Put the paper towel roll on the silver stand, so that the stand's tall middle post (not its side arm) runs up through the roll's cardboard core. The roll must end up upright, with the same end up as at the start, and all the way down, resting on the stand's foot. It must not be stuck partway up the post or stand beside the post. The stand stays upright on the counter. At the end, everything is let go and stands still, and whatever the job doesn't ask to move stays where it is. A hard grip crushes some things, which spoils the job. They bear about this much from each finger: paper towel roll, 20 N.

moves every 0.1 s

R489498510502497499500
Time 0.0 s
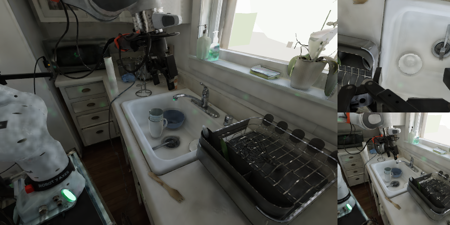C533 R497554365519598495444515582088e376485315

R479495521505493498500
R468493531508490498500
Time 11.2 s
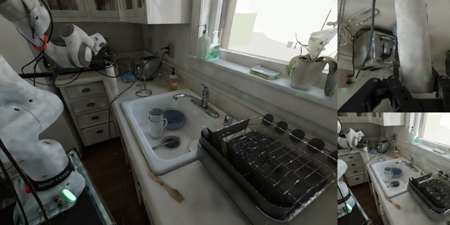C533 R402563503514557581401500517044e383485353

R501510499
R501514499
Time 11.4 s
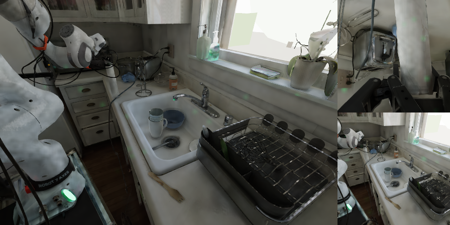C533 R402564503514558581401500517044e383485354

R502516499
R503516499
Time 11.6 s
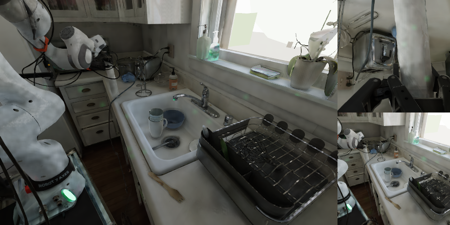C533 R402566503514558581401500517044e383485355

R503516500
R503516501
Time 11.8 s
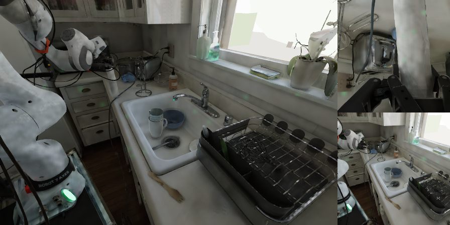C533 R402568502514558580401499517044e384485356

R503516501
R503516501
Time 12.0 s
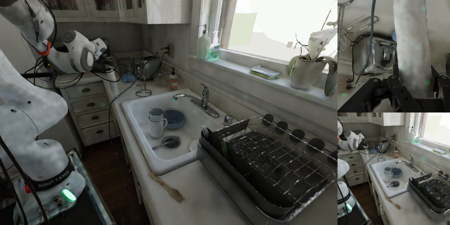C533 R402570502514558580401499517044e384486357

R502516501
R502514502
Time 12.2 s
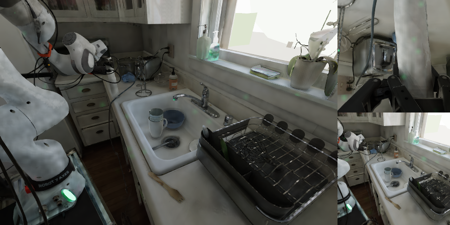C533 R402572502514558580401500517044e383486358

R502514502
R502512502
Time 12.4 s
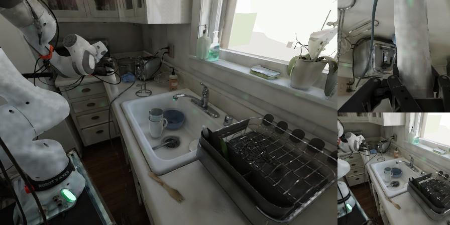C533 R403574502514558580402500517044e383487359

R501511502
R501510502
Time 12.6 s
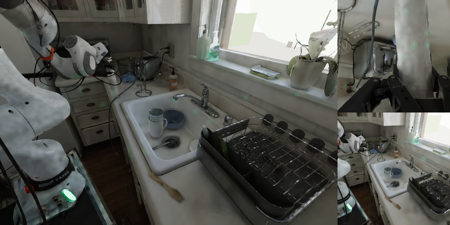C533 R403575502514558580402500518044e383487360

R500510502
R500508501
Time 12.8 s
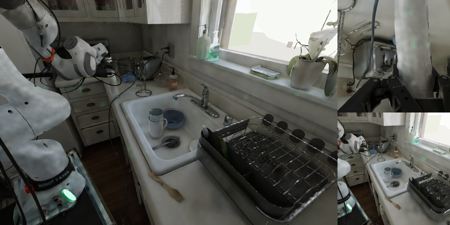C533 R403576503514557581402500518044e382487361

R500507501
R500507500
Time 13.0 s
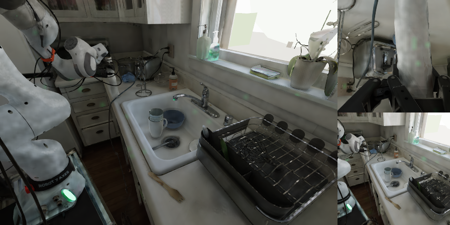C533 R403576503514557581402500518044e382488361

R500507500
R500507500
R500507500
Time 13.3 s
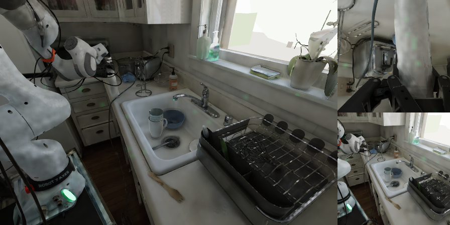C533 R403576503514557581401500517044e382488361

R501507500
R501507500
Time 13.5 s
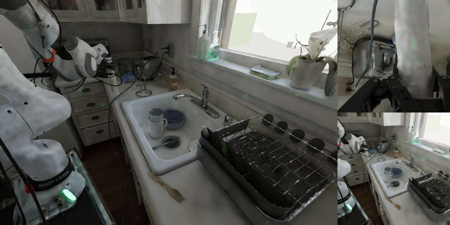C533 R403576503514557581401500517044e383488362

R500506499
R500506499
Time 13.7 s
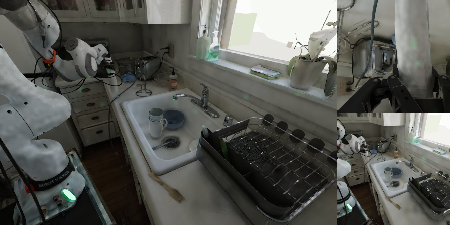C533 R403576503514557581401500517044e383488362

R500505499
R500505499
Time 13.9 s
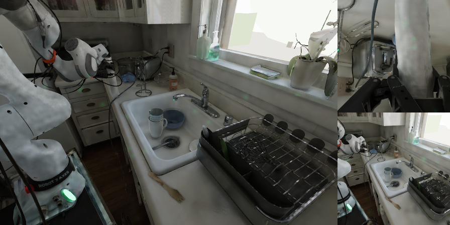C533 R403577503514557581401500517044e382488362

R500504499
R500504499
R500504499
R500503499
R500503499
R500503499
R500503499
R500502499
R500502499
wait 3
R500505499
R500508499
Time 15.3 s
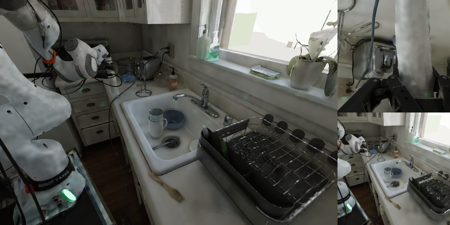C533 R403577503514557581401501517044e382488362

R500510499
R500512499
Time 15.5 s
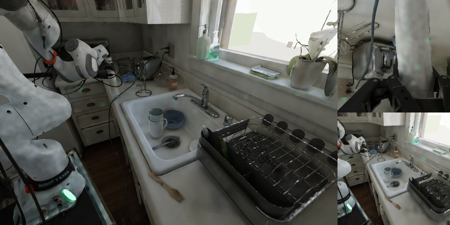C533 R403578503514557581401500517044e382488363

R500515499
R500517499
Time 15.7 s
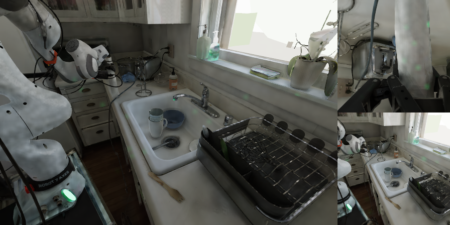C533 R403578503514557581401500517044e382488363

R500517498
R500516498
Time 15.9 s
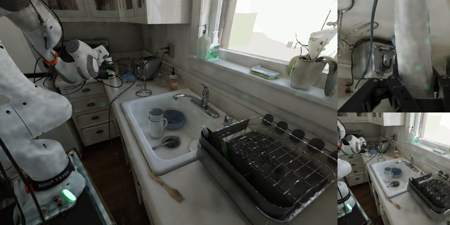C533 R403578503513556582401499517044e383488364

R500516498
R500515497
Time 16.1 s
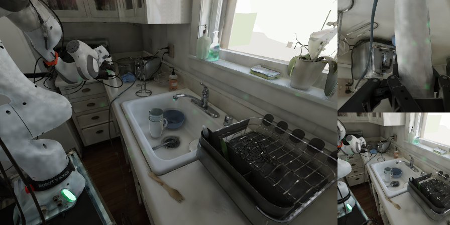C533 R403579503513556581401500517044e382489364

R500515497
R500515497
R500514497
R500514497
R500513497
R500513497
R500513497
R500513497
R500513497
R500512497
R500512497
R499512497
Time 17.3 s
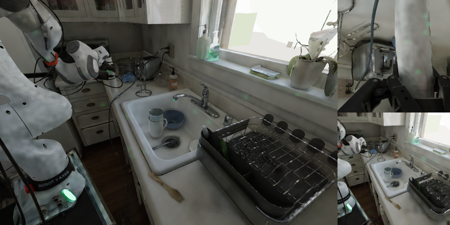C533 R403579503514557581401500517044e382489364

R499512498
R499512498
R499512498
R499511498
R499511498
R499511498
R499511498
R499511498
R499511498
R499511498
R499511498
R501487498
R502463498
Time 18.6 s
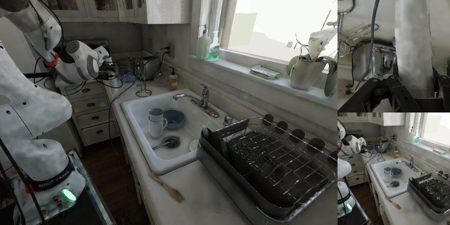C533 R403579503515558580402501517045e381489363

R505440500500502500500
R505421503502502501500
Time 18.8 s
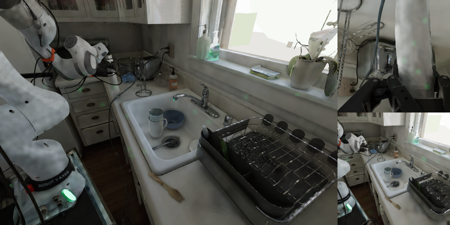C533 R405573502518558579402503520044e380487359

R501431504503501502500
R504429505503501503500
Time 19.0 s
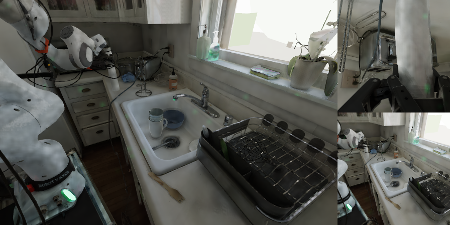C533 R405565503518558580402502521044e379486354

R510427505502503502500
R517422507502504502500
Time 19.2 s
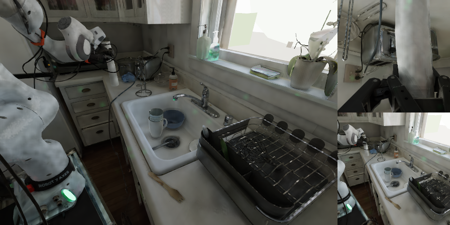C533 R407553503519557580403500523044e379484349

R521418508502504501500
R525418508502505500500
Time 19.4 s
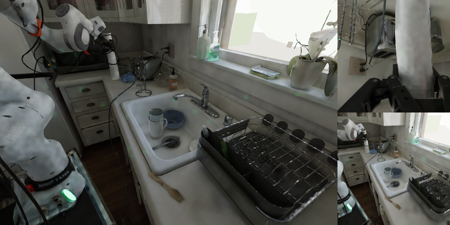C533 R410541505521556580403500526044e378484346

R528421507501505500500
R533426508501504500500
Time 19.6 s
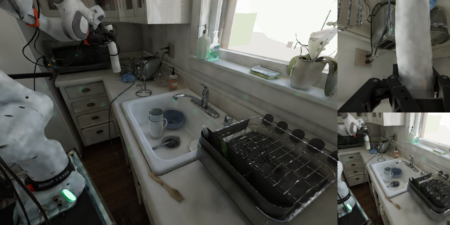C533 R414530506524555580404500529044e377484345

R538429509501504501500
R546436512500504502500
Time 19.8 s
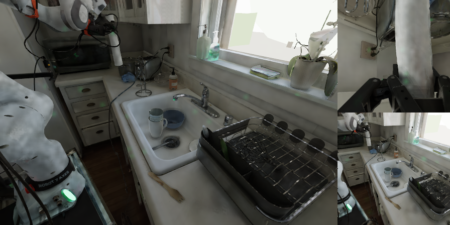C533 R419519507527555579405500532044e377484345

R554442514500504502500
R557456516500503501500
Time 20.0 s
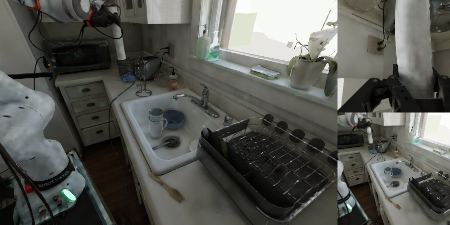C533 R424512508529555578406501534044e377484346

R556469518500502502500
R551479518501502503500
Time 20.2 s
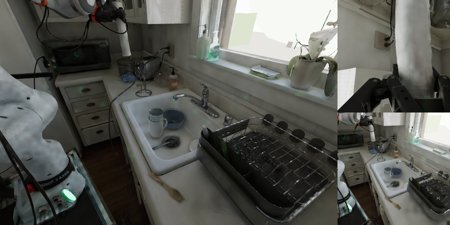C533 R434507510533555577407502537044e382484349

R539485515501501504500
R534490513502500504500
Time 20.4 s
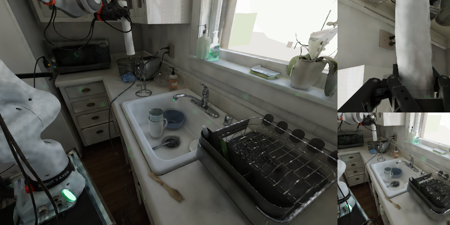C533 R440506512534555577408502539044e387483351

R529493511501499504500
R527495510501499503500
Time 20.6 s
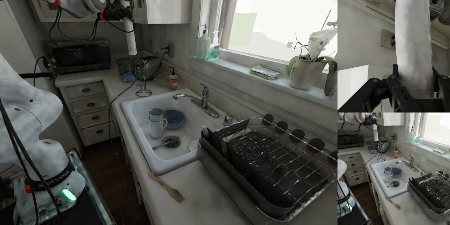C533 R443506513534555576408502539044e392483352

R526494508502499503500
R523491506503499503500
